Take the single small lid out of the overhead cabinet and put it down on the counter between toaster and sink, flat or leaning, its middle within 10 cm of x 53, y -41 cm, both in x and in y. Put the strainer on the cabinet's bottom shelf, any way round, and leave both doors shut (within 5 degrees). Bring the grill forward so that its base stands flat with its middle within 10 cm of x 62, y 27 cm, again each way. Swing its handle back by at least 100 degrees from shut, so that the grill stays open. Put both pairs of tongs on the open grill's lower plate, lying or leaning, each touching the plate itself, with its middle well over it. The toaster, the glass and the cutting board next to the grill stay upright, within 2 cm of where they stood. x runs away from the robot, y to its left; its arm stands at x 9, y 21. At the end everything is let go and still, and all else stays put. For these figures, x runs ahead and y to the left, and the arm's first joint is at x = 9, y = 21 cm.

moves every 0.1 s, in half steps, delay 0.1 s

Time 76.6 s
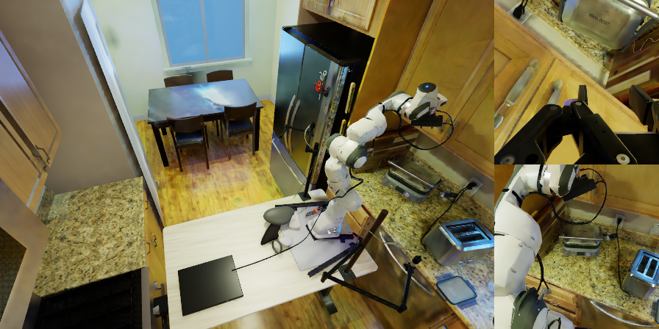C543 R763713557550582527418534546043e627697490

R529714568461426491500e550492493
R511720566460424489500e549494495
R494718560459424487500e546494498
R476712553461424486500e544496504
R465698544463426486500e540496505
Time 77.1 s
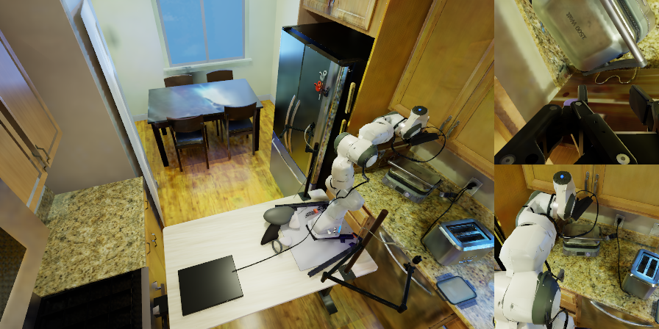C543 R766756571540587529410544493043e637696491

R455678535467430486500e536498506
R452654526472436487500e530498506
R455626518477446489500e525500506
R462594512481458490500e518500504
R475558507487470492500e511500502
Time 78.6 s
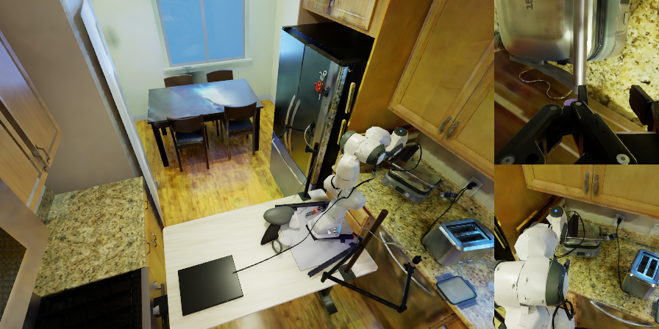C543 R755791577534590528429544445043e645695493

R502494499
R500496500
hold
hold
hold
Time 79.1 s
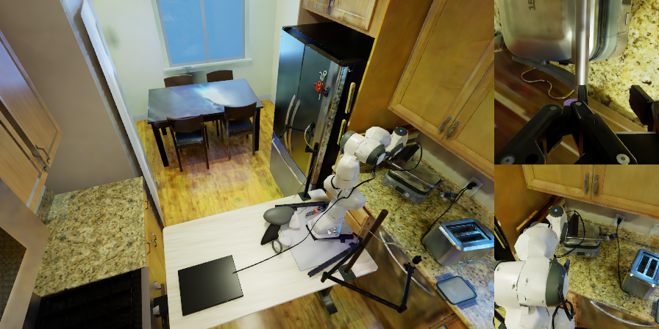C543 R756790577534590528429544445043e646695494

hold
R512520511
R526540520
R546570535
R566594549498502501500
R572604553
R572606553
R564594547
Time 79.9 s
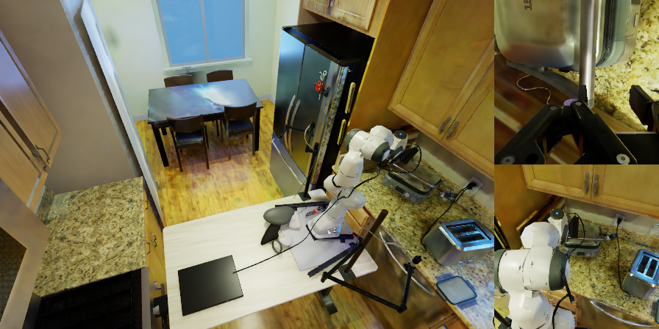C543 R763803582534590527429543445043e656697502

R555582540
R544566533
R535556528
R524538521
R516524515
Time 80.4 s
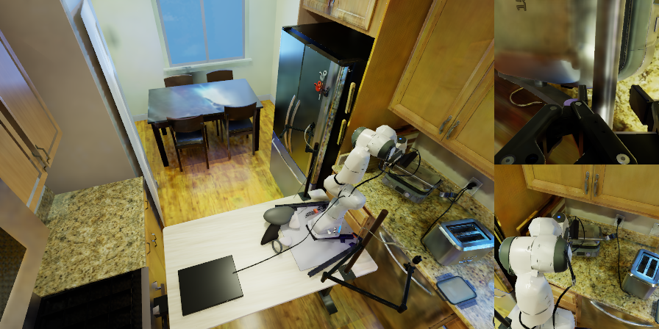C543 R770815587534590526429543444043e667700510

R511514513
R508510510
R505510509502500499460
R505510507502500499460
R504510505502500499460
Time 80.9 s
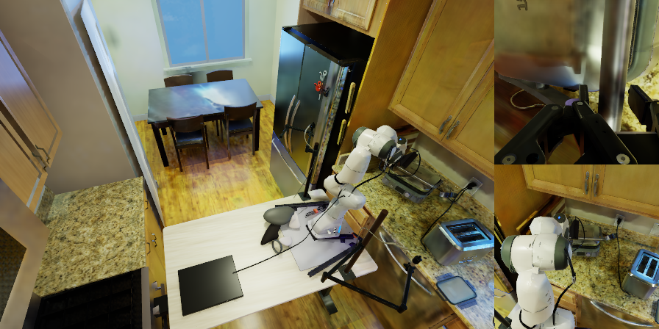C543 R770816588534590527429543445032e668701512

R503506503500500500468
R500504500500498500477
R497504499499500503480
R497504499499500503480
R497504499498500501480
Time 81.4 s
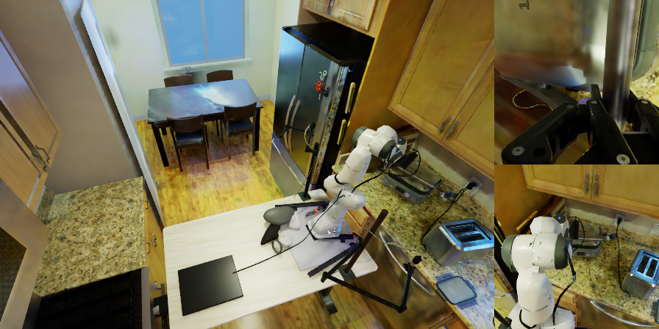C543 R771816588535590527429544445020e669702512

R497504499
R497504499
R497504499
R497504499
R497504499
R497504499
R497504499
R497504499
R497504499
R497504499
R497504499
R497504499
R497504499
R497504499
R497504499
R497504499
R497504499
R500484477
R502464457
R501454442
R500446428
R498444422498498501490
R498444416496498499490
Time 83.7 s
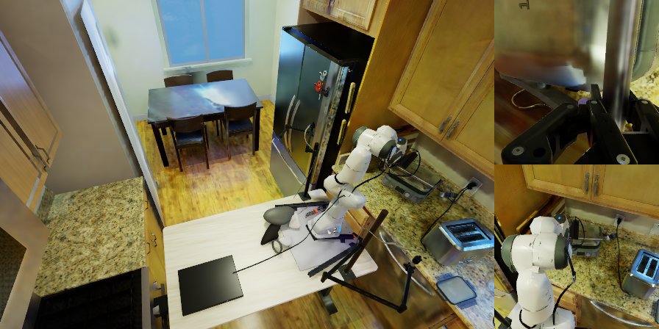C543 R771816588534590527429543444020e669701512

R498444410495498498490
R497444408495496498490
R496444406494496496490
R497444403494496496490
R498444405494496496490
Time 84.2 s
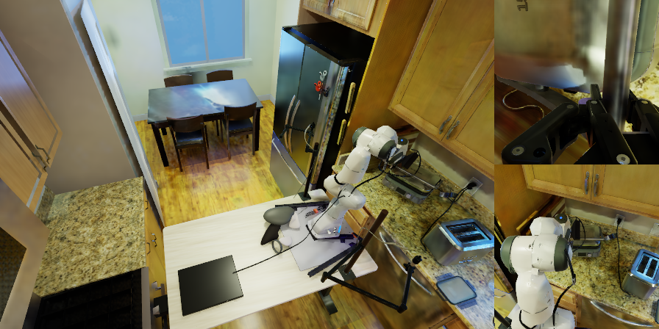C543 R770816584533591525432541440020e667701510

R498442405494496496490
R498442405494496496490
R499442407494496496490
R501442406494496496490
R501442406496496495490
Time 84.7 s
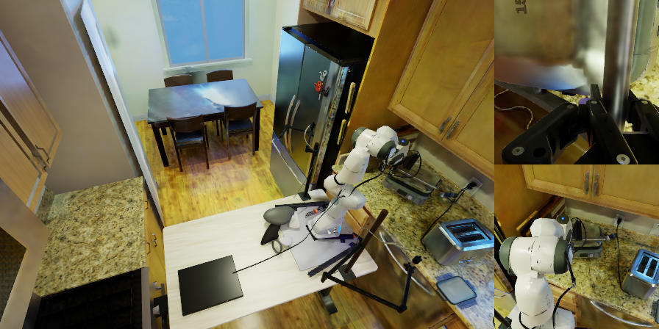C543 R769816579531592524434539435020e665700508

R501444406496496495490
R501444406496496495490
R501442408496496495490
R501442406496496495490
R501442406496496495490
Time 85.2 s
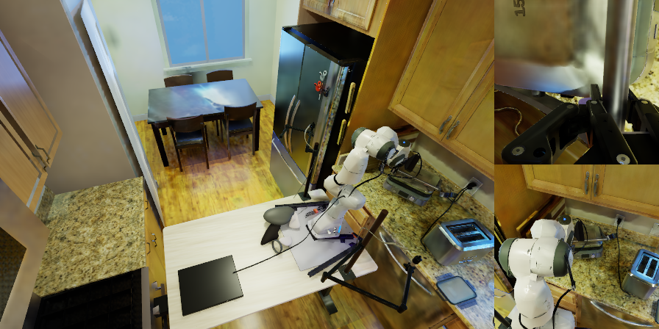C543 R768816574530593522438537431020e664699506

R503442406496496495490
R503442408496496495490
R503442408496496495490
R503442408496496495490
R503442408496496495490
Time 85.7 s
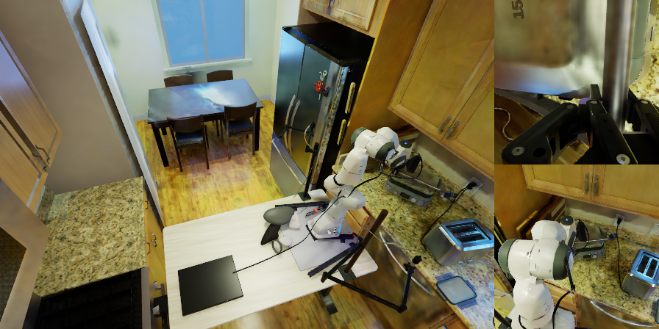C543 R767816569530593521441535427020e662698505

R504442405495496493490
R504442405495494493490
R504442405495494493490
R506440404495494493490
R506440404495494493490
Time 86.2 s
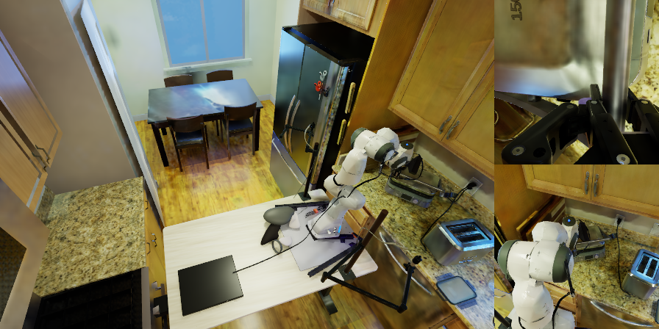C543 R767816564529594519446533423020e661698503

R506440404495494493490
R508440404495494493490
R509440406495494493490
R498458448495496493490
R490474489498500494490
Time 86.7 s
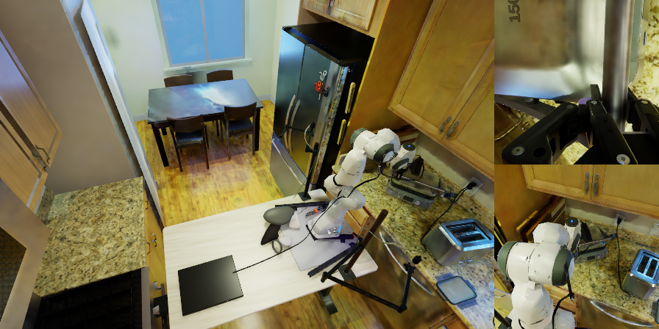C543 R767816559528594517450530419020e660697501

R480488516500502494490
R473502537
R473502537
R471502538
R471502538
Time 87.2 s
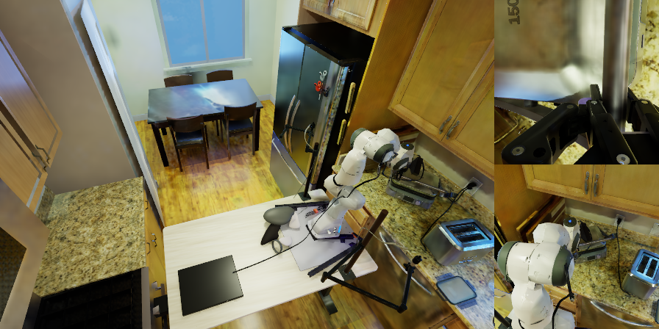C543 R767816559530594515450529419020e660697501

R471502538
R471502538
R471502538
R471502538
R471502538
R471502538
R471502538
R471502538
R471502538
R471502538
R500500500500500500490
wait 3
R498498501500500500532
R497494499500500500532
R526490482501500496532
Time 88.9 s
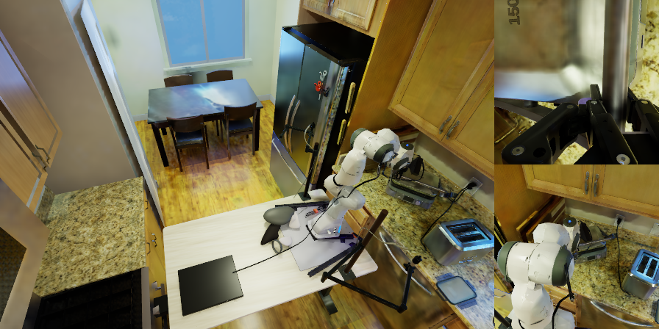C543 R767816559530594515450529418027e661697501

R553484464501502491524
R598478435501504485516
R631478415502504480508
R652484403499504479500
R663492402499504479500
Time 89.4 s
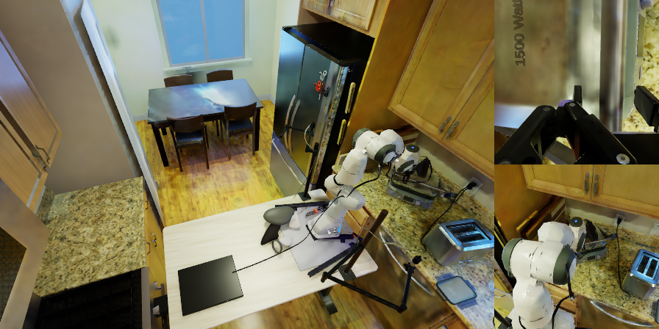C543 R782814548537592514450532420052e666699502

R663500410497504480500
R663504416498504482500
R650506427498504484500
R639506436498502484500
R612504452499502485500
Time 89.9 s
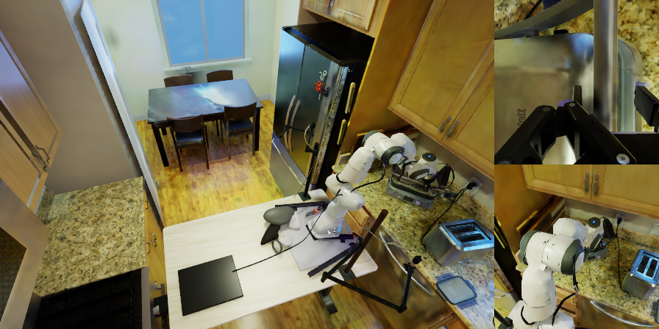C543 R809815532547588510450535421052e679705506

R590502466500500489500
R558498484502500493500
R534492494502500495500
R519490500502500495460
R511492500505498496460
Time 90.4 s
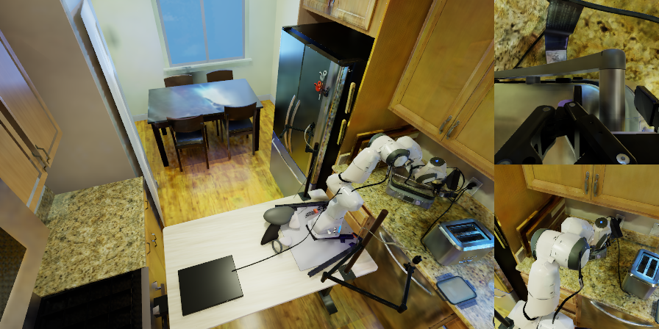C543 R820817527550586508451536421050e688710507

R508490499505500496460
R508490497503500497460
R507488495503500497468
R507488495503500497477
R504490494503500497480
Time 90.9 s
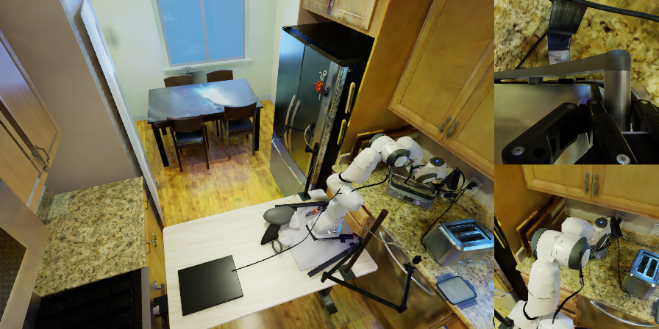C543 R820818528550586509451536421020e688710507

R504490494503500497480
R504490494503500497480
R504490494
R504490494
R504490494
R504490494
R504490494
R504490494
R504490494
R504490494
R492476484
R480462473
R473452465
R463442456504500499490
R458442453504502499490
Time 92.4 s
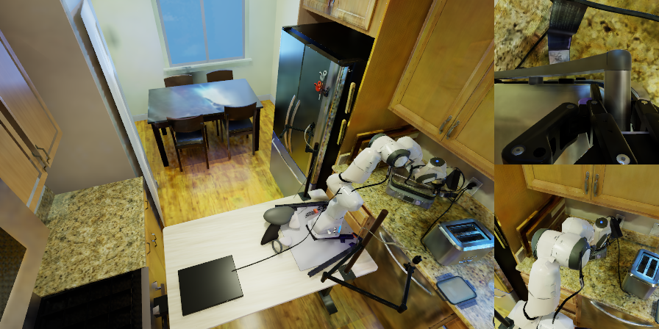C543 R820818528550586509451537421020e688710507

R454442453504504501490
R448440449504506501490
R441440449505508502490
R438440450505508502490
R436442451505508502490
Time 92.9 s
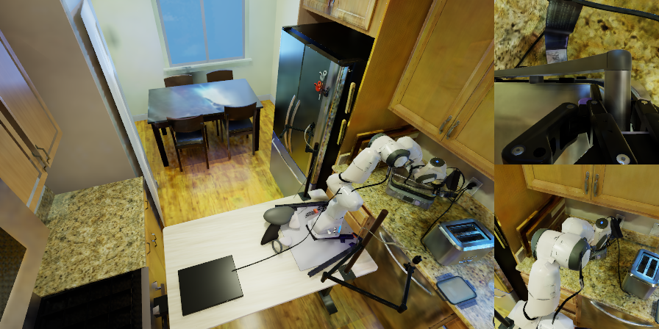C543 R818817527549586509449537422020e687709506

R435442453505508502490
R433442456505508502490
R432444458505508502490
R431444461506508504490
R429446462504508505490
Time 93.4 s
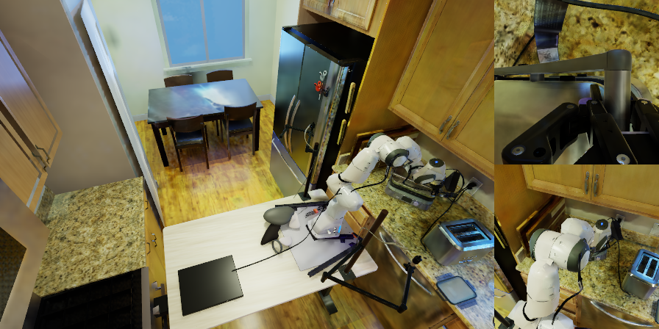C543 R815817525549587509446538425020e685707505

R430446463504508505490
R428446466504508505490
R427448469506508504490
R426448471506508504490
R427450473506508504490
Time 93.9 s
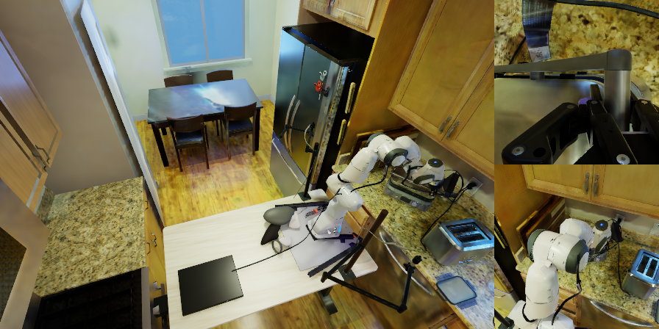C543 R812817523548588508443538427020e683706505

R500500500500500500490
hold
R511498500
R511498500
R499480492
R485462482500496500490
R477454476
R468446471
R463444468500498500490
R459444468501500502490
R452444466
R447442464503504503490
R440444464503504503490
R436444463504506505490
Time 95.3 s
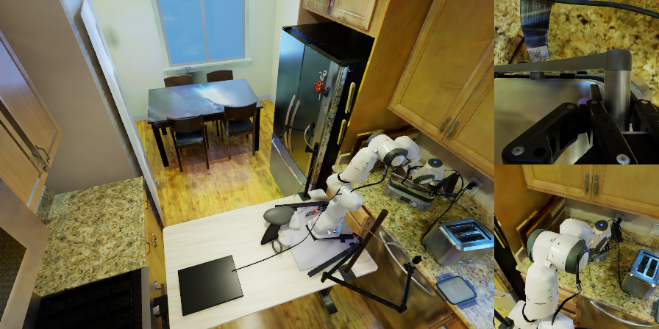C543 R811817523547588508442538428020e682706504

R434444464504506505490
R433446467504508505490
R431446467504508505490
R432446469504508505490
R430448472506506504490
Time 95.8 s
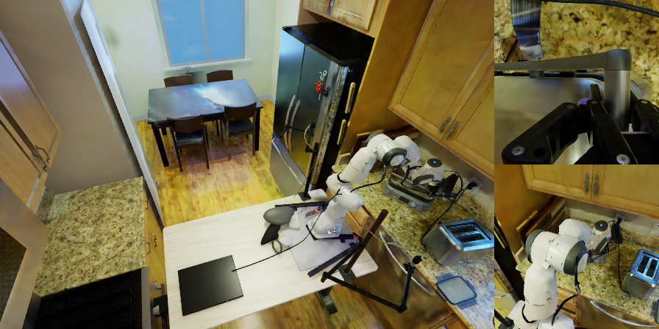C543 R808817521546589507439537430020e680705504

R431448474506506504490
R432448475506506504490
R433448477506506504490
R431450480506506504490
R429450481506508504490
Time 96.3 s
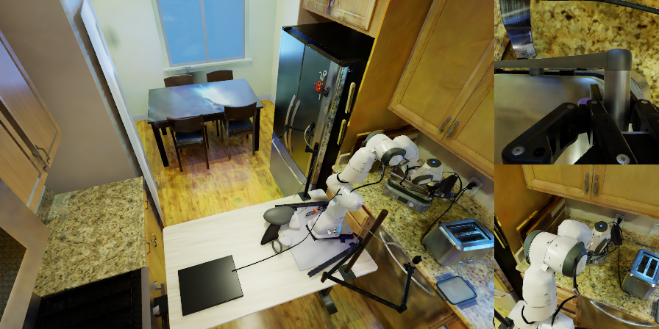C543 R805817520545589507436537433020e678703503

R430450482506508504490
R428450483506506504490
R431452484506506504490
R430452487506506504490
R430452487506506504490
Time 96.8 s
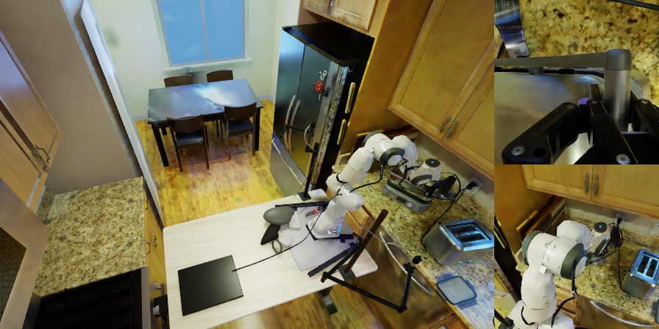C543 R802817519544590506433537436020e676702502

R428452489506506504490
R428454489506506504490
R429454491506506504490
R430454493506506504490
R428454494506506504490
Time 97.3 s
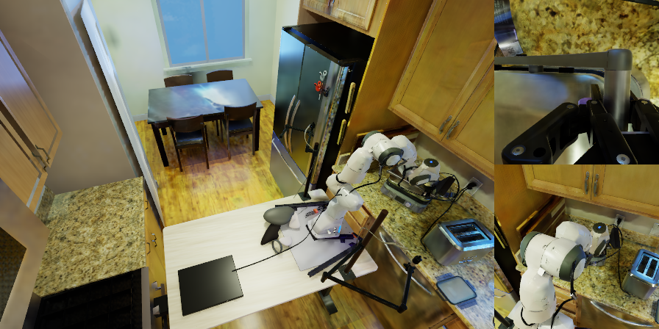C543 R798817518543590505430537439020e673701501

R428456496506506504490
R427456496506506506490
R427456496506506506490
R425456499506506506490
R425456499506508506490
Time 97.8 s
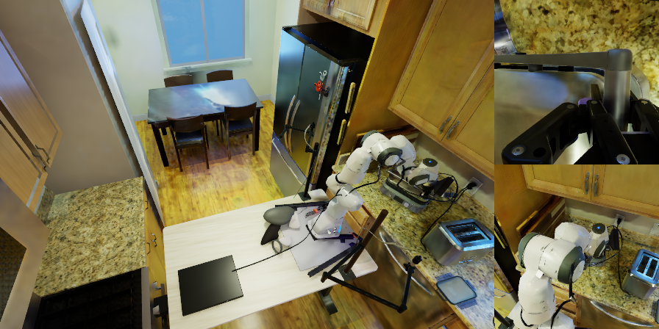C543 R795817518541591505427536441020e671700500

R426458501506508504490
R426458501508506504490
R427458503508506504490
R427458505508506506490
R427458505506506506490
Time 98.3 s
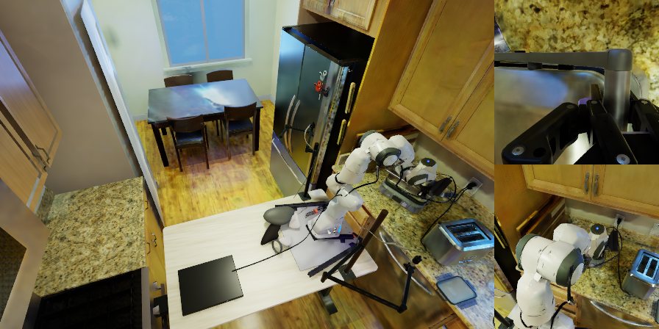C543 R792817518540591505425536444020e669699499

R427460505506506506490
R426460507506508506490
R426460507506508506490
R424460508506508506490
R451472505506506504490
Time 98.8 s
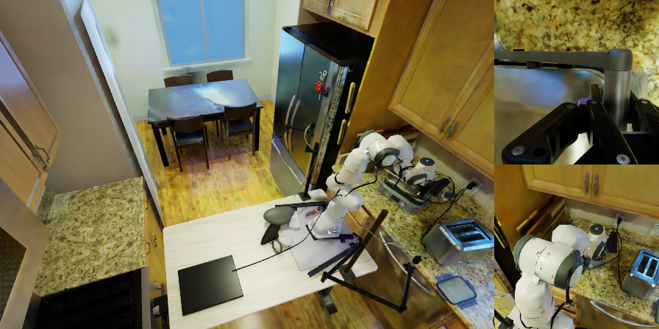C543 R789817517539592504422535448020e667699498

R477484502505504502490
R496494499505502502490
R509504497505502502490
R509504497505502502490
R509504497
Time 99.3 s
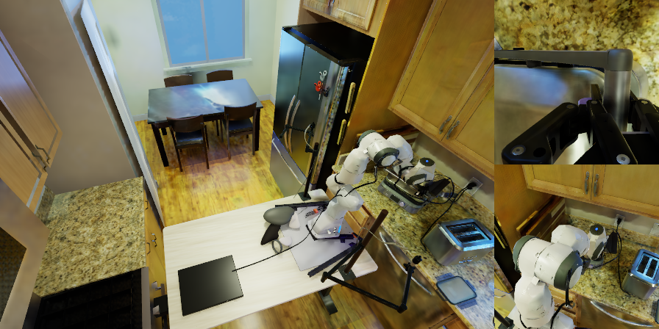C543 R788817518538592505422535448020e666699498

R509504497
R509504497
R509504497
R509504497
R509504497
R509504497
R509504497
R509504497
R509504497
R509504497
R509504497
R492486501500500500490
R477468506500496500490
R464462506
R452454509
R446454509503500501490
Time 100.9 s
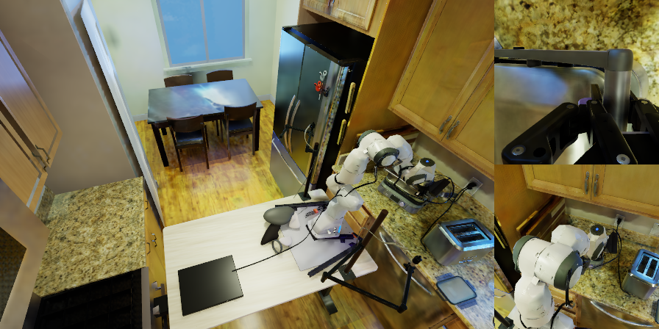C543 R788817518538592505422535448020e666699498

R442452510
R436452510505502502490
R430452512505504502490
R428452513505504502490
R426452513506504504490
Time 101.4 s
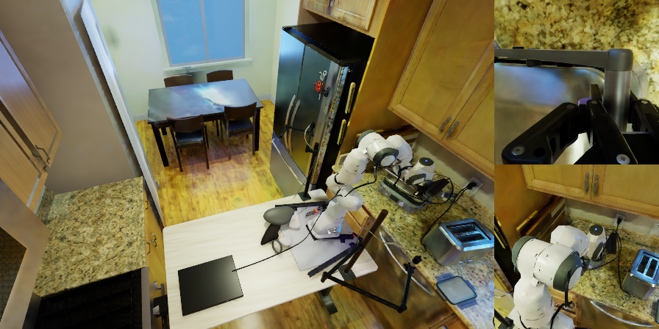C543 R786817518538593504421535450020e665698497

R426452513506504504490
R427452515506504504490
R427454515505504502490
R429454517505504502490
R429454517505504502490
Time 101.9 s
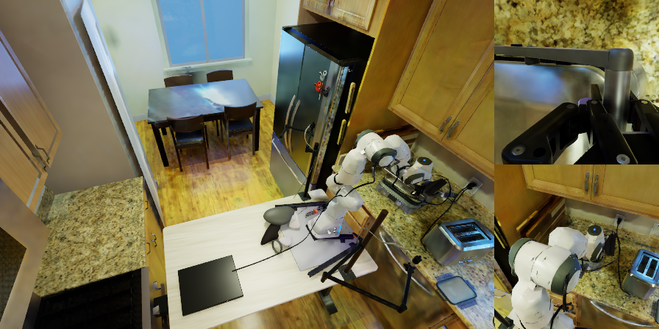C543 R782817518536593504418533453020e662697496

R429454517505504502490
R429456517505504502490
R430456518505504502490
R430456518505506502490
R430456518505506502490
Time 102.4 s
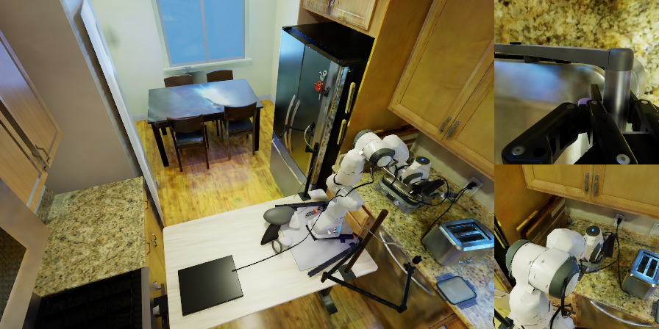C543 R778816518534594504416533458020e659697495

R430456518506506504490
R431456520505506502490
R433458520505504502490
R433458520505506502490
R433458520505506502490
